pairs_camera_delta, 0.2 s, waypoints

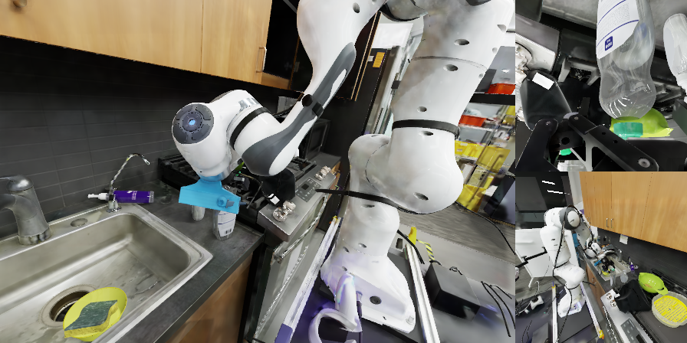R -99 45 641, 1 35 94, -98 -19 8, 88. Camera 607, 14 -92 -37

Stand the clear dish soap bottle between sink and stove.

position x=-1 y=-18 z=-47 rotation rx=+0.0 ry=+0.8 rz=+0.0
